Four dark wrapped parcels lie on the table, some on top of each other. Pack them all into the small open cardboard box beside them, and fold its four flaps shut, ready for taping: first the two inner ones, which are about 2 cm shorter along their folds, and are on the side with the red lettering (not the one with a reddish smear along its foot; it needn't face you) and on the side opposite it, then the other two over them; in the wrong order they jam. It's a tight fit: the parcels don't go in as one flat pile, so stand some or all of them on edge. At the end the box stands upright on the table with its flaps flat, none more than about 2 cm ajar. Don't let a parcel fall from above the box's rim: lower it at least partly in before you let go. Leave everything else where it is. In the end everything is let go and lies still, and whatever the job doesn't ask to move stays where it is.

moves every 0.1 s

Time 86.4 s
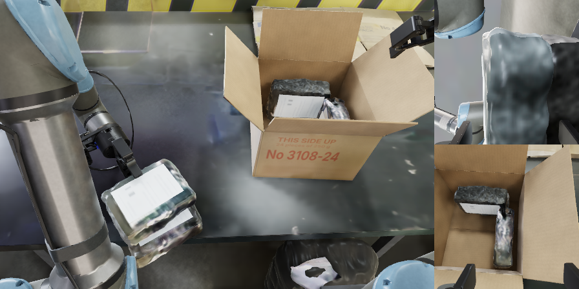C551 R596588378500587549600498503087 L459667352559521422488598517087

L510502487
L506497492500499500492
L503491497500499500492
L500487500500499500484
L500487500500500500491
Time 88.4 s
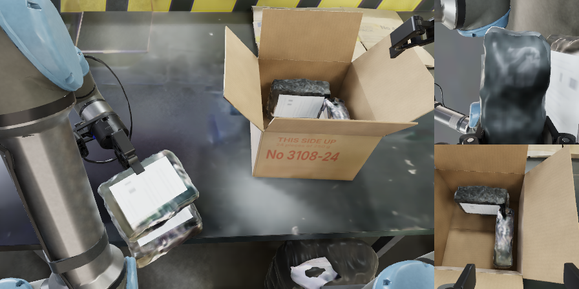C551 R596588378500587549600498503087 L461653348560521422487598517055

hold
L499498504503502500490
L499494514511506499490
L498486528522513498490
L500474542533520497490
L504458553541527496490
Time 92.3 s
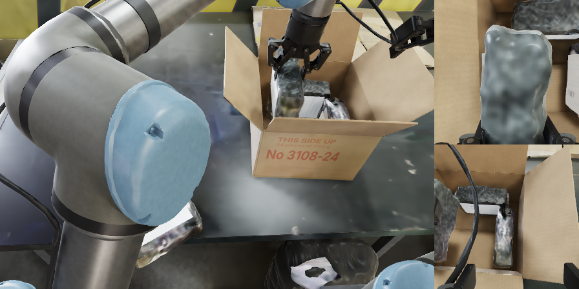C551 R596588378500587549600498503087 L547624401495600504600506496056

L506637504496498514490
L503616500496499512490
L500530499499500503490
hold
hold
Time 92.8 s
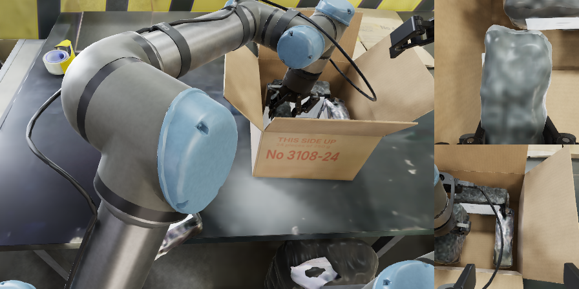C551 R596588378500587549600498503087 L548656402483599500599517496056

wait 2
L499504501
L500508500
L500510500
L500508499
L500504500
L500503500500500500514
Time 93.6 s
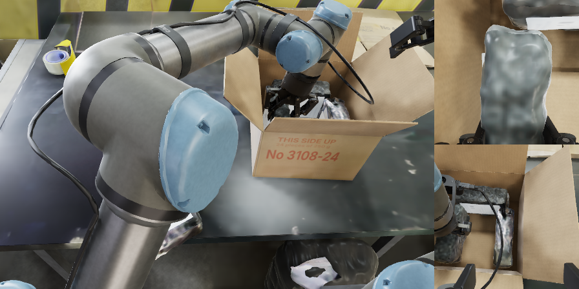C551 R596588378500587549600498503087 L548659402483599500599517496056

L500502499500500500511
L500501499500500500511
L500501499500500501506
L501496500
L502492500
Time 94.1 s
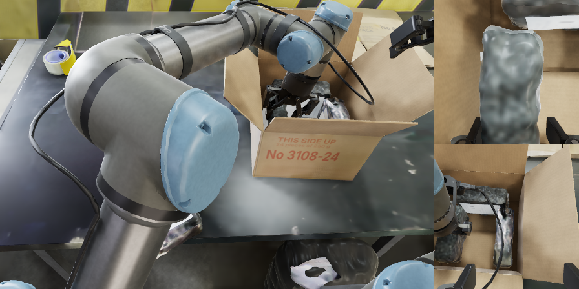C551 R596588378500587549600498503087 L548658402483598500598517496066

L502488500
L503486499
L503484499
L504483499
L502488500
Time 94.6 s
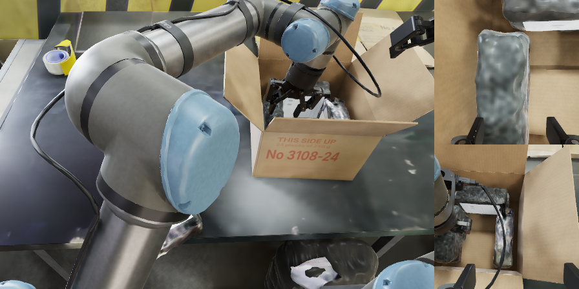C551 R596588378500587549600498503087 L549653402482598500598518496066

L501493500
hold
hold
hold
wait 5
L501492495501499499500
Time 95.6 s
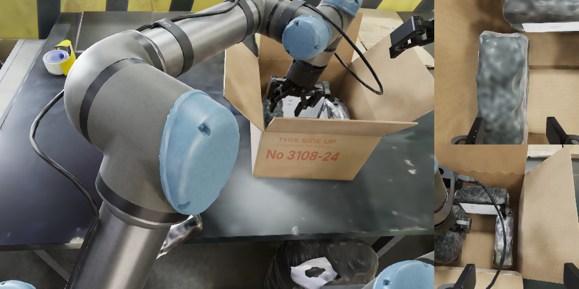C551 R596588378500587549600498503087 L549651402483598500598517496066

L504471481505497496500
L507442461509495492500
L507417441513493488500
L502405426515491485500
L494405416515490482500
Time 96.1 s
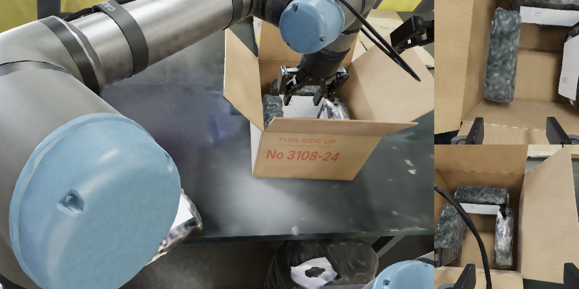C551 R596588378500587549600498503087 L551620379498599516600501508066

L486413415513490481500
L482428421511491482500
L482447436508493486500
L487469458505496491500
L494487483502498496500
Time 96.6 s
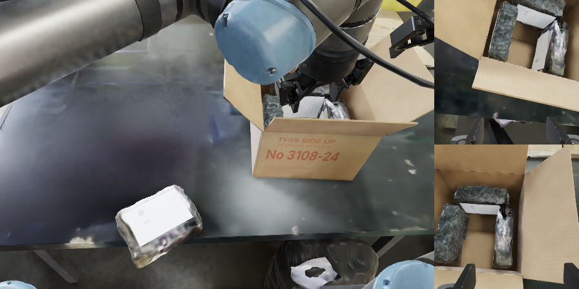C551 R596588378500587549600498503087 L544594349517594530596477518066

L499498496
hold
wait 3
L499509500500501502500
L495532496500502508500
L487564490500505518500
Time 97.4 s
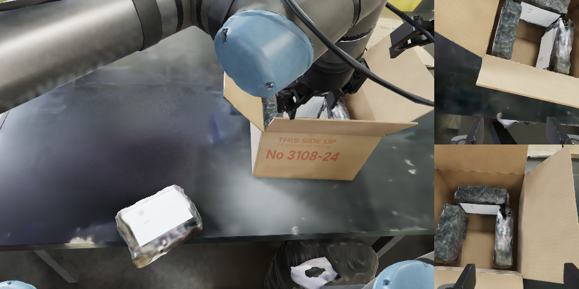C551 R596588378500587549600498503087 L542600348512594531597482517066

L476593482501508527500
L463611475502512534500
L449618468504516539500
L435615463505520544500
L425604462507524546500
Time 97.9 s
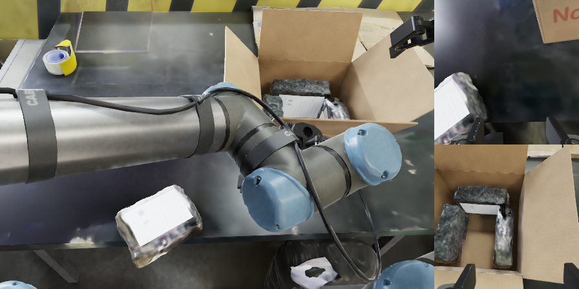C551 R596588378500587549600498503087 L521650335465585539592540495066

L419587464507527546500
L419568468508529544500
L424550473507529542500
L434534478507528537500
L447521484506524531500
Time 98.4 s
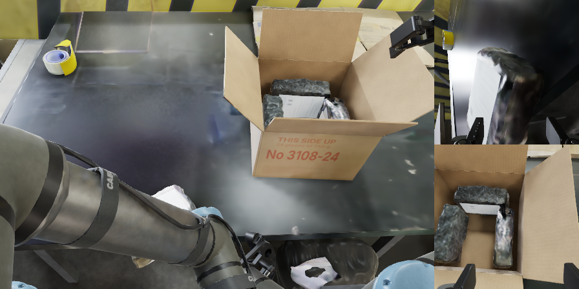C551 R596588378500587549600498503087 L486677321444546569538588472066

L461512489505519523500
L477506494503512514500
L490502497501505506500
hold
hold
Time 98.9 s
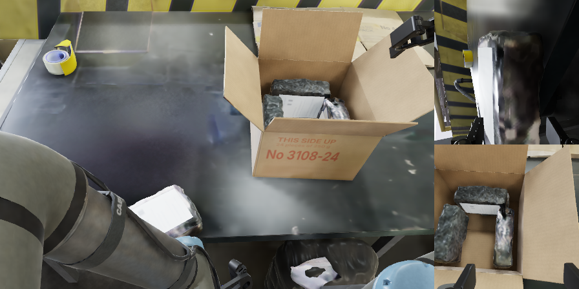C551 R596588378500587549600498503087 L477679319447534578519594471066

hold
hold
L498502505500500500521
L495504509500500500521
L493505512500501500520
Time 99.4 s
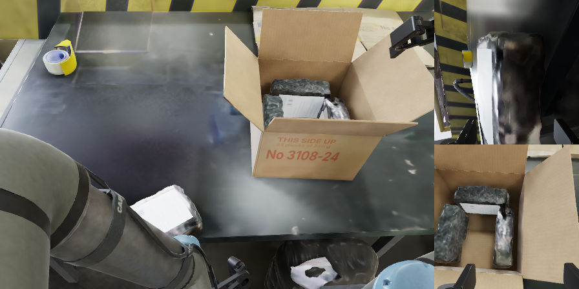C551 R596588378500587549600498503087 L477680321448535578520594471083

L492504511500501500508
L492504511
L492505511
L492505511
L492505511
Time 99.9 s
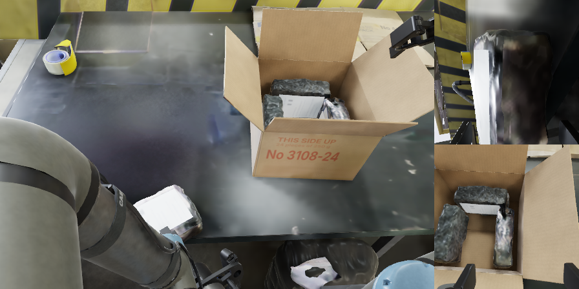C551 R596588378500587549600498503087 L474682326448535578520594471087

L492505511
L492505511
L492505511
L492505511
L494498506499500501495
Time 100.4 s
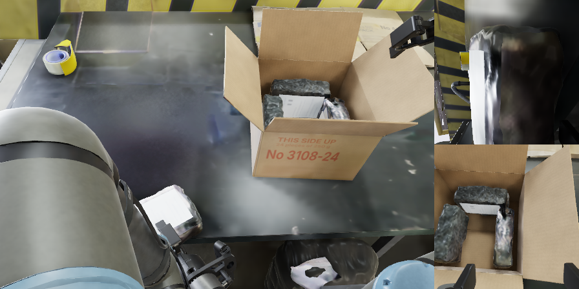C551 R596588378500587549600498503087 L470684331448535578519594471087

L497491502499500501495
L499486500500500500490
L500487500500500500495
L500487500500500500490
L500487500500500500495
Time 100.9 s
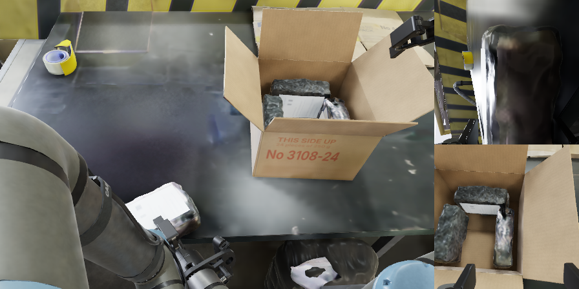C551 R596588378500587549600498503087 L470679331448535578519594470074

L500487500500500500490
L500486500500500500495
L500490500500500500460
L501495501501500500460
L501499501500500500460
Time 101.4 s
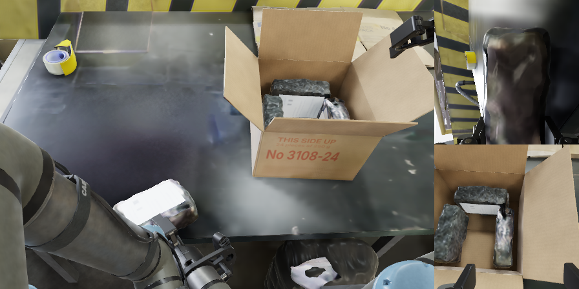C551 R596588378500587549600498503087 L470675331448535578519594471058

L501499501500500500460
L500497500500500500460
L499494500501500500460
L500488500
L501485500
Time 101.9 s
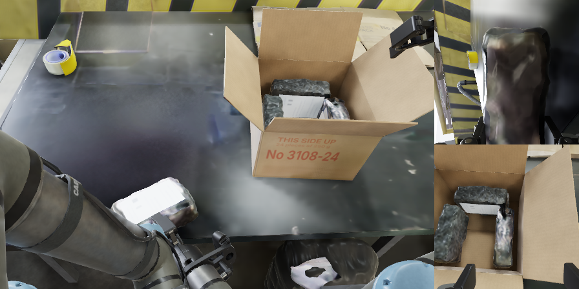C551 R596588378500587549600498503087 L469673331448534578519594471058

L501483500
L501483500
L501489500
L501495500
hold
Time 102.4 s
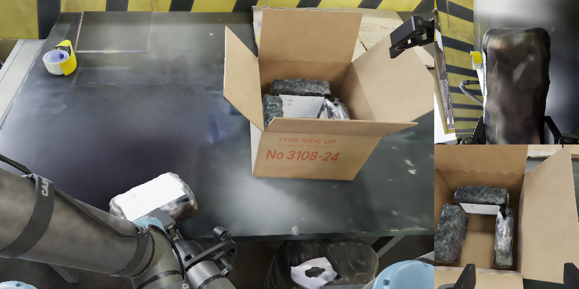C551 R596588378500587549600498503087 L470667331448534578519594471058

hold
L502498502499499499490
L507492506499497499490
L513483512498495497490
L519472518497493496490
L521461522495491495490
L520449525495490494490
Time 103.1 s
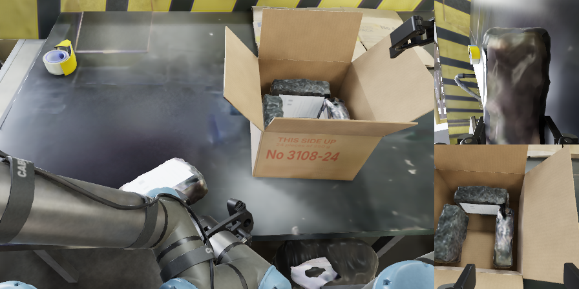C551 R596588378500587549600498503087 L477656338442541571527591469058

L515437525495489493490
L508426524495488492490
L500418520495487492490
L492414515495488492490
L484414507495489492490
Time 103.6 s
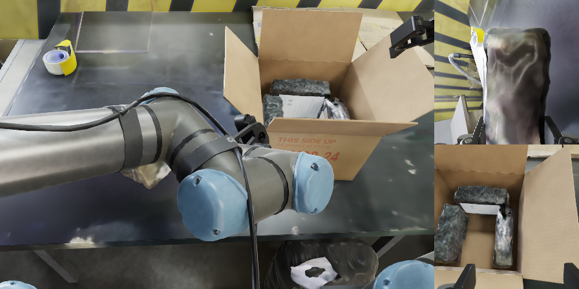C551 R596588378500587549600498503087 L478621347436554555544584469058

L478417501495490493490
L475425495496490493490
L475437492497492494490
L479453491498494495490
L486471493499497498490
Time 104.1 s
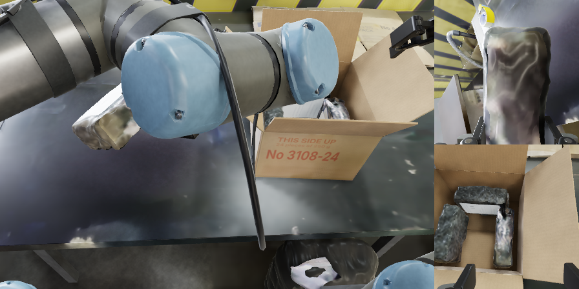C551 R596588378500587549600498503087 L468591345435562544555578471058

L494487496
L498497499
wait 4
L503499501500499498490
L513497505499497494490
L528494510499494487490
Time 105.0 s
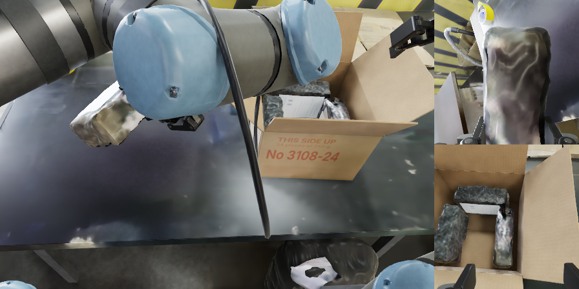C551 R596588378500587549600498503087 L470589345437566542560575472058

L544491517498491480490
L559488523498489474490
L572484529497488470490
L583479534497488468490
L589474539497489466490
